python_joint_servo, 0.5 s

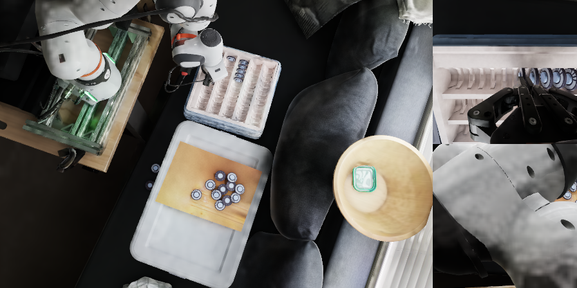R joints 36 56 1 -135 11 190 23, 323 231 -208, -1 -1 -100, -4 100 0, 6. Camera 553 -318 1200, -7 20 -98, 94 34 0
arm.servo_j([0.627, 0.982, 0.025, -2.350, 0.198, 3.317, 0.400])
arm.gripper.move(0.006)

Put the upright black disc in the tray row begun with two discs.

arm.servo_j([0.631, 0.983, 0.020, -2.341, 0.195, 3.300, 0.401])
arm.gripper.move(0.021)
